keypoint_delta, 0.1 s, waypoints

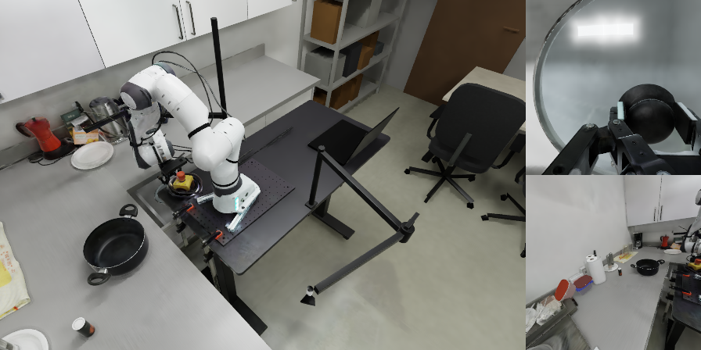R -484 1212 1097, 14 98 -14, -70 0 -71, 46. Camera 1187, 0 72 69, 100 0 0

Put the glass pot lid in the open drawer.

R509548541463502480519502538
